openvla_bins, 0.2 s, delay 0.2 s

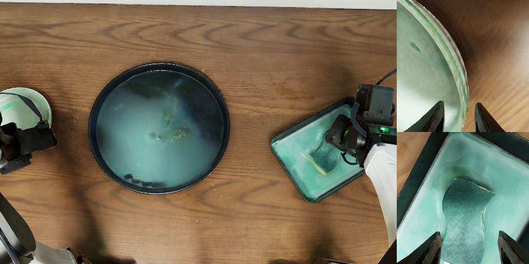R 338 14 840, 20 0 98, 86 47 -17, 45. L -428 42 891, -14 8 99, 38 92 -2, 25. Camera 901, 1 -35 -94

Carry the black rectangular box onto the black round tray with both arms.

141 123 130 125 115 105 76 129 126 120 134 125 129 69
